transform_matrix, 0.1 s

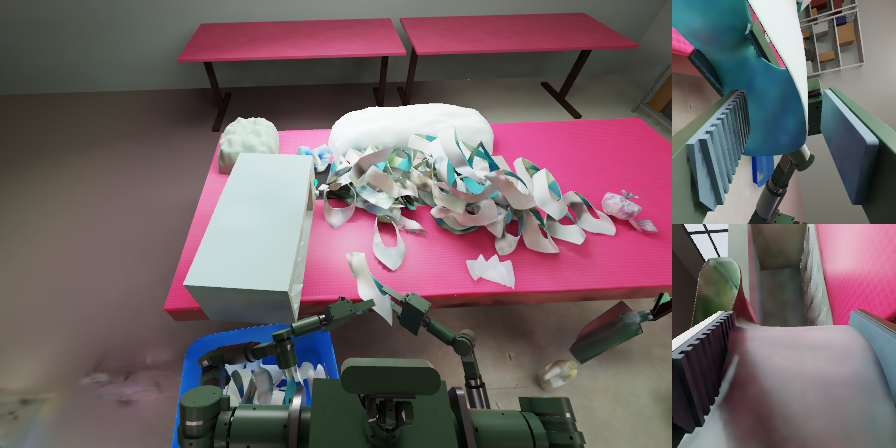R 429 -75 139, 64 76 -6, -8 -1 -100, 59. L 354 -6 205, 41 -89 -19, -13 -26 96, 39. Camera -101 76 1132, 65 2 -76, 2 -100 -1
right matrix: 0.762 -0.081 0.642 0.429 -0.645 -0.006 0.764 -0.075 -0.058 -0.997 -0.057 0.139; gripper: 0.059
left matrix: 0.902 -0.128 0.413 0.354 0.371 -0.259 -0.892 -0.006 0.221 0.957 -0.186 0.205; gripper: 0.039

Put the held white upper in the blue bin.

right matrix: 0.761 -0.082 0.644 0.430 -0.647 -0.010 0.763 -0.076 -0.056 -0.997 -0.060 0.137; gripper: 0.019
left matrix: 0.903 -0.120 0.412 0.357 0.370 -0.268 -0.889 -0.025 0.218 0.956 -0.198 0.206; gripper: 0.040
